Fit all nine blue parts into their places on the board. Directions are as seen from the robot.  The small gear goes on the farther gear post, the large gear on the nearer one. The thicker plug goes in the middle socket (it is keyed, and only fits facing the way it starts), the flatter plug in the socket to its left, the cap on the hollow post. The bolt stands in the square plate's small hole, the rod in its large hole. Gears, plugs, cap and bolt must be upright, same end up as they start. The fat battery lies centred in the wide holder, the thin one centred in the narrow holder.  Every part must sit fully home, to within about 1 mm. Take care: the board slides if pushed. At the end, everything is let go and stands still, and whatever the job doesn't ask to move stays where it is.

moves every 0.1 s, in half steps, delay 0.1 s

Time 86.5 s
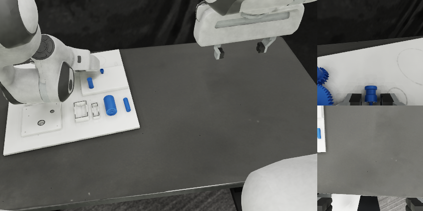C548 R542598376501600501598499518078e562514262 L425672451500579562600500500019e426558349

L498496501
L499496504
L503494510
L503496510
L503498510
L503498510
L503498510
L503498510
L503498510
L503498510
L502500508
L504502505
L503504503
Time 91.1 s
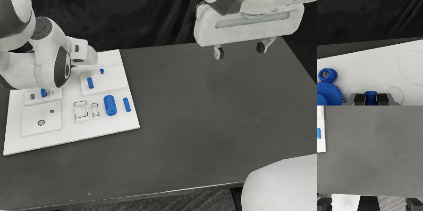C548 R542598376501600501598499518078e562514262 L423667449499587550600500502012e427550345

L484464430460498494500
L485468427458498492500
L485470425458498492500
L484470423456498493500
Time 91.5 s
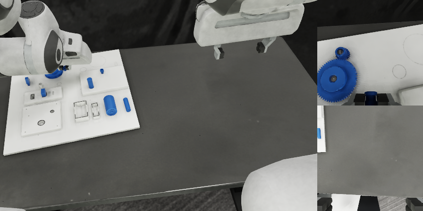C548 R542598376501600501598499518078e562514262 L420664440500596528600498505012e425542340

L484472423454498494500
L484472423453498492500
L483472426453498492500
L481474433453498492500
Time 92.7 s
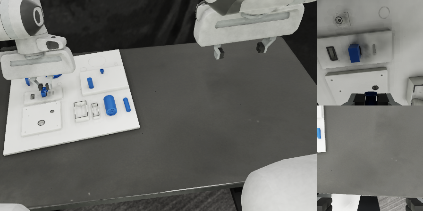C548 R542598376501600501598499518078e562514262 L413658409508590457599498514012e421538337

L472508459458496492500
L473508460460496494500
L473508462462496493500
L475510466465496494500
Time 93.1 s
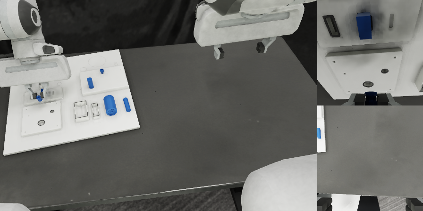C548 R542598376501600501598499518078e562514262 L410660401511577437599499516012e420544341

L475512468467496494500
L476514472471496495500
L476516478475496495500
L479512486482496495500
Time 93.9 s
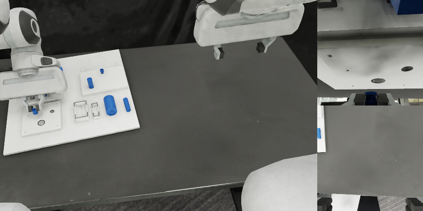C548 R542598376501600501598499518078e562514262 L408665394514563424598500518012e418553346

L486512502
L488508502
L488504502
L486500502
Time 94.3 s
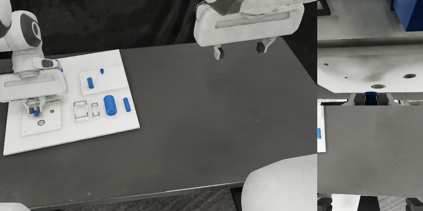C548 R542598376501600501598499518078e562514262 L408667394514563423598500518012e418555347

L486496502
L486496502
L488496502
L492498501
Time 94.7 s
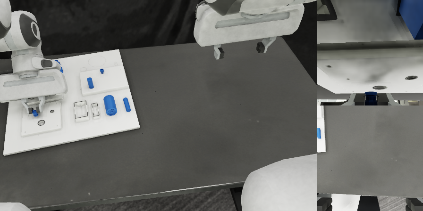C548 R542598376501600501598499518078e562514262 L407667394515562423598500519012e417556347

hold
hold
hold
hold
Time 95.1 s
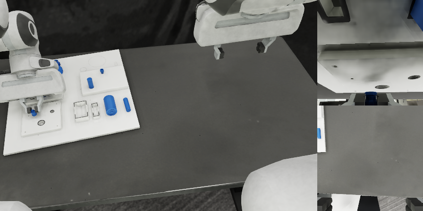C548 R542598376501600501598499518078e562514262 L407667395516562423598499520012e416556347

hold
L496498499
L496498499
hold
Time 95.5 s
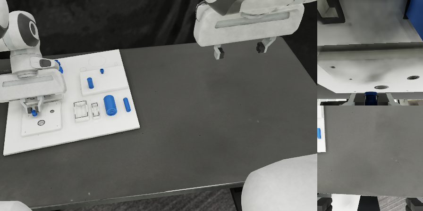C548 R542598376501600501598499518078e562514262 L407667395515562423598500519012e416556347

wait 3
L499502498
L497506497
L497510497
L497514497
L497516499
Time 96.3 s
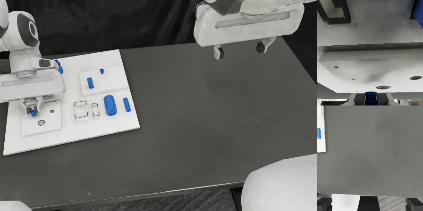C548 R542598376501600501598499518078e562514262 L406667394515562423598500519012e416556347

L499516498
L498514501
L499514503
L499512504
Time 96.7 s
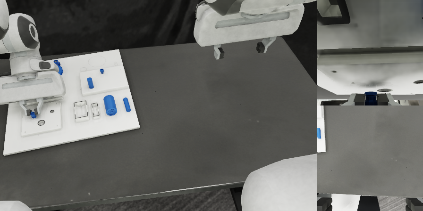C548 R542598376501600501598499518078e562514262 L406668394515561422598500519012e416557347

L499512504
L499510504
L499510504
L499510504
L499510504
L499508504
L499506503
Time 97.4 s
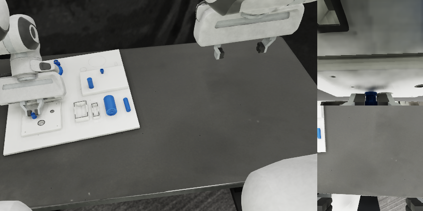C548 R542598376501600501598499518078e562514262 L406669394515561423598500519012e416558347

hold
hold
hold
L500500500500502500518
L500500500500502500518
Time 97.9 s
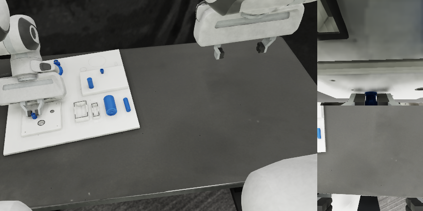C548 R542598376501600501598499518078e562514262 L406670394515562423598500519015e416558347

L500500500500502500511
hold
hold
hold
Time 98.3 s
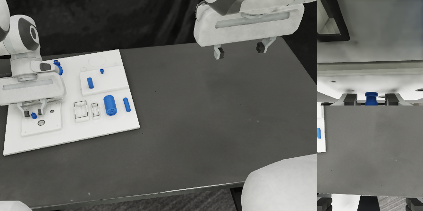C548 R542598376501600501598499518078e562514262 L406670394515562423598500519029e416558347

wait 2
L501492502
L501486502
L500484500507500502500
L501480497513500502500
L503478495523498505500
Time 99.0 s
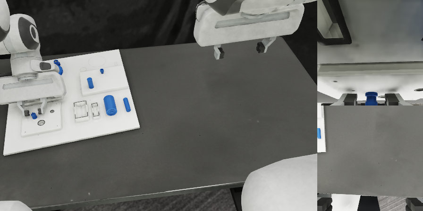C548 R542598376501600501598499518078e562514262 L406670395514563424598500519029e416557347

L504472486529498505500
L504468480536498507500
L506466473538496509500
L504464467540496508500
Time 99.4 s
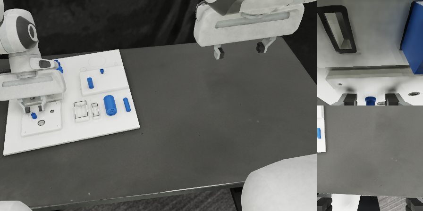C548 R542598376501600501598499518078e562514262 L405670398512575435598500518029e417551344

L506466465541494510500
L503468463543492509500
L502472461545492509500
L502474461545490509500
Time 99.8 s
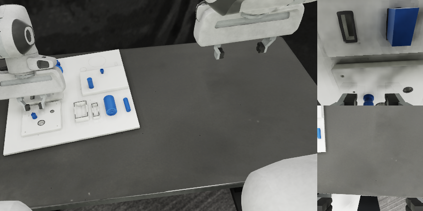C548 R542598376501600501598499518078e562514262 L406668399508588453598500518029e418540337

L500474460545490509500
L501476462543490509500
L501476462540488508500
L501476462538488507500
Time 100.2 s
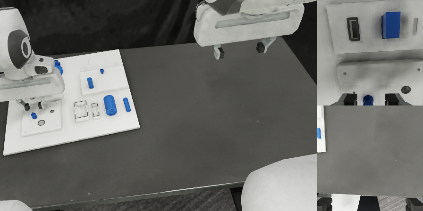C548 R542598376501600501598499518078e562514262 L406667399504597476598500518029e420532331

L499478465536488507500
L497480465532488507500
L495482466527488506500
L494482468518490503500
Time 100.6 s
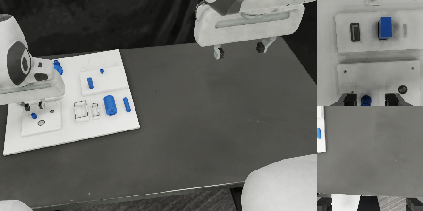C548 R542598376501600501598499518078e562514262 L407666398501600497598500520029e421528327

L492482469509490501500
L492482473503490501500
L492484475502490499500
L492484475502490499500
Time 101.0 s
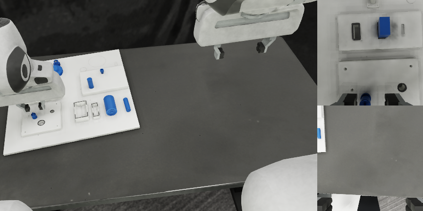C548 R542598376501600501598499518078e562514262 L407666398500600500598500520029e421527325

L492486475502492499500
L493488477500492500500
L495490483
L499494490
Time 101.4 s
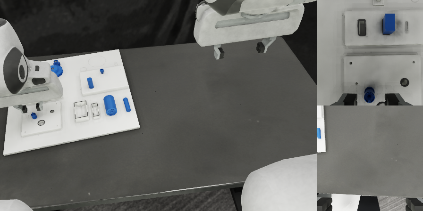C548 R542598376501600501598499518078e562514262 L406665395500600500597500523029e421526324

hold
hold
L501504504
L502504506
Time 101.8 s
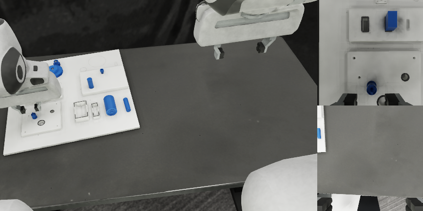C548 R542598376501600501598499518078e562514262 L406663394500600500597500524029e421524323

L502504506
L502504506
L502504506
L502504506
L502504506
L502504506
L502506506
L502508508
L502518508
L500526506
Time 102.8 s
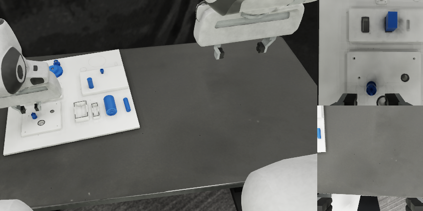C548 R542598376501600501598499518078e562514262 L406664394500600500597500524029e421525323

L500526506
L499528504
L499526504
L499524504
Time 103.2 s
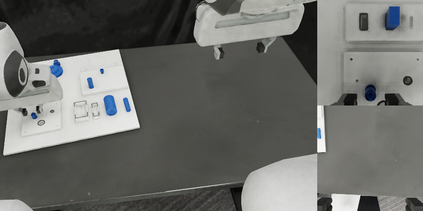C548 R542598376501600501598499518078e562514262 L406667394500600500597500524029e420526325

L497520505
L497518505
L497514505
L497510505
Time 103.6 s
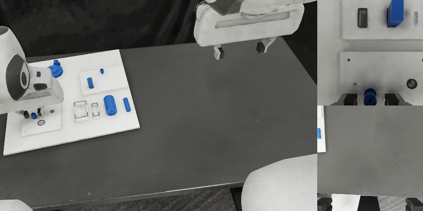C548 R542598376501600501598499518078e562514262 L406670394500600500597500524029e420528327

L497508505
L497506505
L497504505
L499504503503500501495
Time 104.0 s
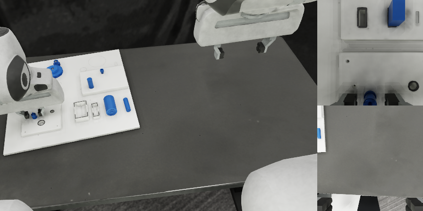C548 R542598376501600501598499518078e562514262 L406670395500600500597500524029e420529327

L498502501501500502495
L497502499500500500491
L497500499500500500491
L497500499500500500491
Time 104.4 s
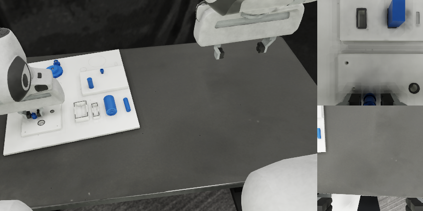C548 R542598376501600501598499518078e562514262 L406671395500600501597500524012e420529328

L497500499500500500494
L497500499500500500495
L500500500500500500495
L500500500500500500506
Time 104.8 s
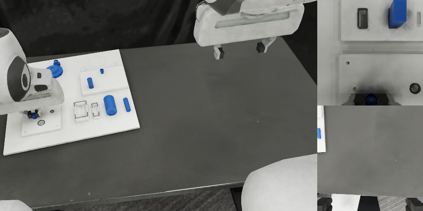C548 R542598376501600501598499518078e562514262 L406671395500600501597500524012e420529328

hold
hold
hold
hold
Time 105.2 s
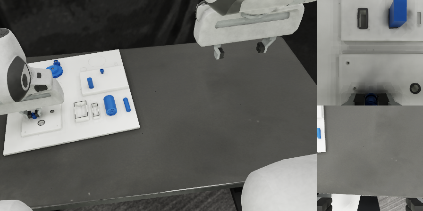C548 R542598376501600501598499518078e562514262 L406671395500600501597500524012e420529328

hold
L501480497
L503458495
L499440504
L500424515
L498426539
L496436560
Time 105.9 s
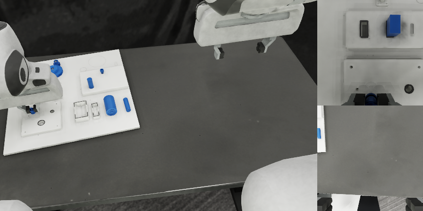C548 R542598376501600501598499518078e562514262 L405666397500600502597500524012e420527326

L499454555
L497468564
L498476572
L497486558
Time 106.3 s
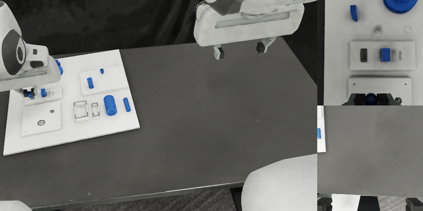C548 R542598376501600501598499518078e562514262 L404658407499600502597500524012e421526325

L497496568
L495502577
L497504564
L497506570
